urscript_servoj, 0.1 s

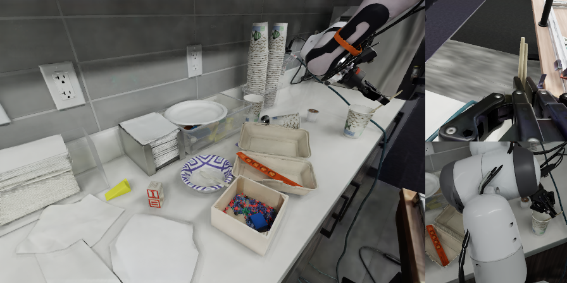R joints -11 28 -31 -105 -29 86 -41, 245 -416 158, -87 -9 -48, -10 99 0, 9. Camera 376 502 430, 46 -71 -54, -84 -55 0
servoj([-0.1968, 0.4875, -0.5408, -1.8363, -0.5083, 1.4979, -0.7142])
rq_move(230)

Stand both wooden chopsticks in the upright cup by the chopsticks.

servoj([-0.1968, 0.4884, -0.5407, -1.8363, -0.5083, 1.4979, -0.7141])
rq_move(114)
